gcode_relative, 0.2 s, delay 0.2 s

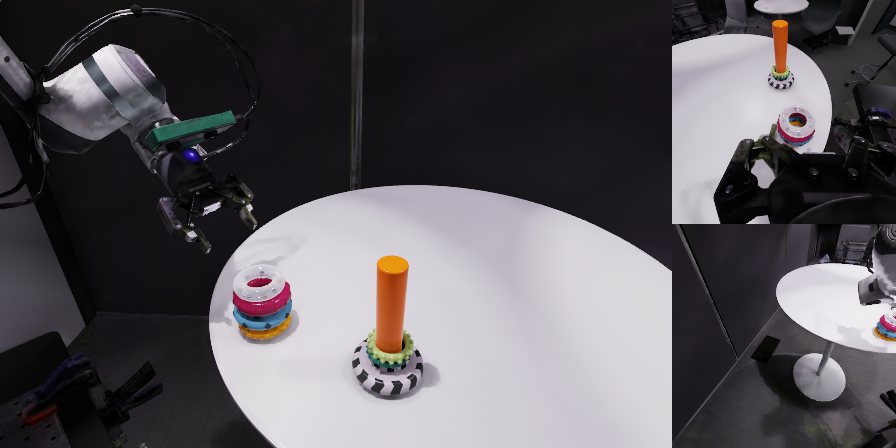R 449 27 152, 9 -76 -64, -99 -11 -1, 88. Camera 189 -489 481, 60 63 -48, 72 -70 -2

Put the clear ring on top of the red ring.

G91 G1 X0.4 Y0.5 Z-0.3
